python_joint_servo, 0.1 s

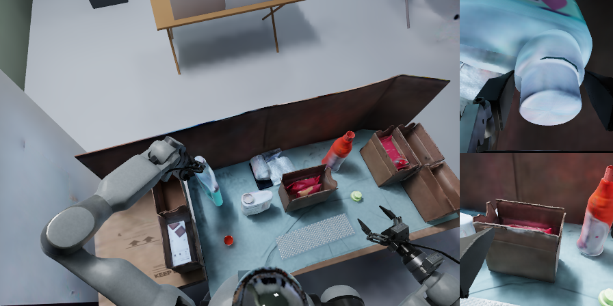R joints -92 72 102 118 24 -30 -81, 301 -436 328, 88 40 -25, 42 -91 1, 98. L joints 112 48 -68 -95 73 -44 -11, 564 186 264, 31 -27 -91, 65 76 0, 59. Camera 57 55 1307, 47 0 -88, -5 -100 -2
right.servo_j([-1.600, 1.254, 1.784, 2.060, 0.424, -0.517, -1.412])
right.gripper.move(0.098)
left.servo_j([1.955, 0.844, -1.190, -1.662, 1.280, -0.763, -0.200])
left.gripper.move(0.059)

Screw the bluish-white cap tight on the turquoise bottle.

left.servo_j([1.912, 0.897, -1.101, -1.647, 1.273, -0.707, -0.258])
left.gripper.move(0.019)
